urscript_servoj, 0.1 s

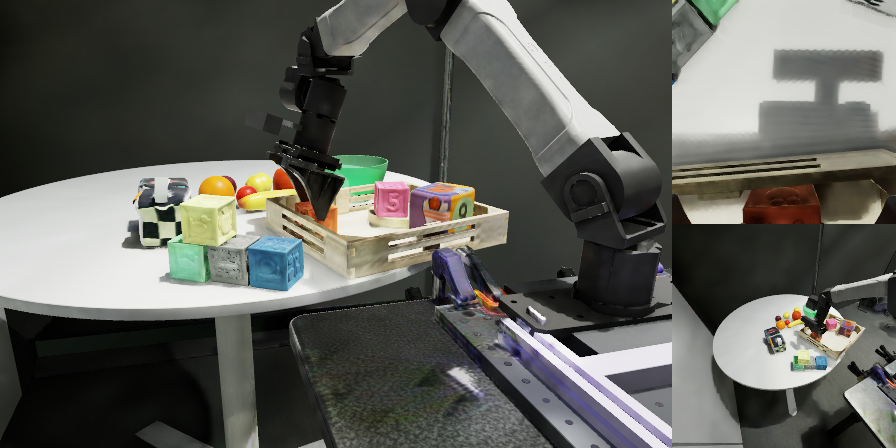R joints 22 138 113 -61 -19 -79, 433 189 50, -6 33 -94, 98 20 0, 45. Camera -369 356 278, 93 -23 -29, -24 -97 0
servoj([0.3780, 2.4087, 1.9756, -1.0692, -0.3396, -1.3780])
rq_move(101)

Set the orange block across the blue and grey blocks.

servoj([0.3769, 2.3881, 2.0409, -1.1566, -0.3396, -1.3791])
rq_move(255)
